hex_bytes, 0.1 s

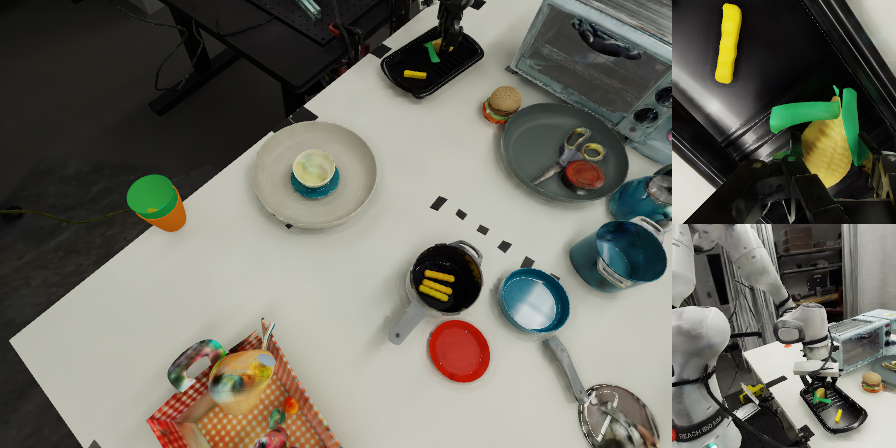R 259 618 795, 0 100 4, -3 -4 100, 42. Camera 654, 0 89 45, 100 0 0

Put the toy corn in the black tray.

8018018147FD80D7EFFA9
